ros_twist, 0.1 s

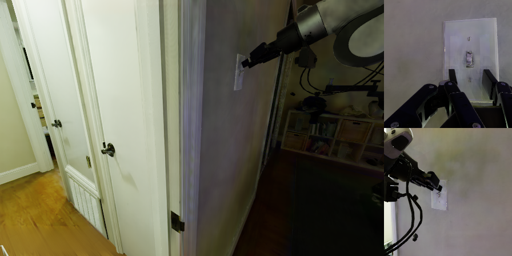R 670 -56 364, 88 -4 -47, 4 100 -1, 36. Camera 408 535 317, 64 -71 -31, -74 -67 2

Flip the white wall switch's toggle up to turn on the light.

twist: {linear: {x: -0.091, y: 0.005, z: 0.050}, angular: {x: 0.00, y: 0.00, z: 0.00}}
gripper: {position: 0.077}
